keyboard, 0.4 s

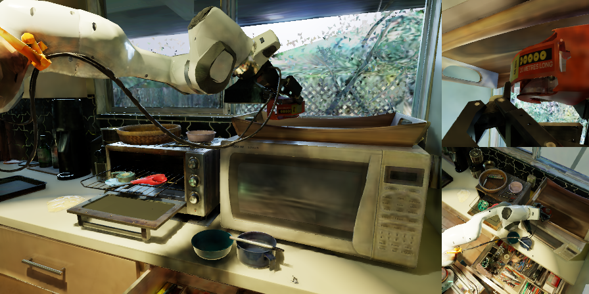R 197 17 783, 70 53 48, -57 1 82, 68. Camera 436, 0 19 98, 100 1 0

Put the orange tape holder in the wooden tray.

> d18 f24 w12 x40
